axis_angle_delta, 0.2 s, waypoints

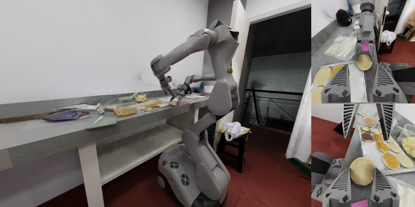R 436 -43 29, 12 64 -76, 97 8 22, 92. L 424 36 119, 19 -66 -73, -98 -9 -17, 107. Camera -410 910 300, 76 -61 -22, -63 -78 0

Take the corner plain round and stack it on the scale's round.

right position: 0.1 0.1 0.0; gripper: 9.0
left position: 0.0 0.0 0.0; rotation: -0.30 -0.80 -0.52 0.1; gripper: 10.8
